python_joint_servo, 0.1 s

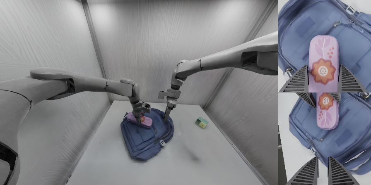R joints 65 -38 -133 -93 64 -49 60, 433 -176 178, -29 17 -94, 90 -28 -33, 25. L joints -39 35 105 -116 -25 54 -45, 474 4 117, 13 -18 -97, -92 34 -19, 82. Base. Camera 45 26 675, 83 0 -55, -1 -100 0
right.servo_j([1.139, -0.665, -2.321, -1.622, 1.118, -0.853, 1.048])
right.gripper.move(0.025)
left.servo_j([-0.688, 0.617, 1.826, -2.023, -0.436, 0.936, -0.792])
left.gripper.move(0.082)
base.move(0.000, 0.000, 0.000)

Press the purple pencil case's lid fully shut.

right.gripper.move(0.027)
left.servo_j([-0.695, 0.587, 1.830, -1.957, -0.443, 0.904, -0.846])
left.gripper.move(0.077)
